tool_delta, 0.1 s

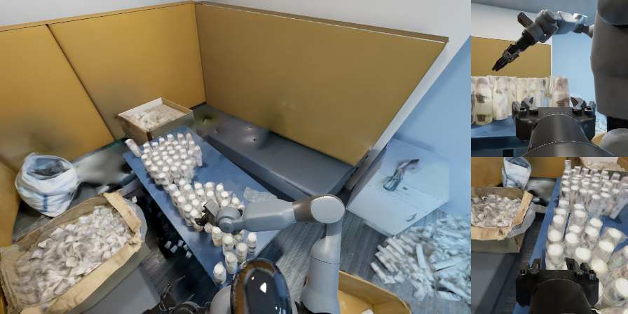R -182 933 467, -55 73 42, 60 0 80, 50. L -200 1016 179, 78 -10 61, 62 0 -79, 82. Camera 1143, 0 73 68, 100 0 0

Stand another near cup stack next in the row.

R504502499500501501500 L500500500500500500501
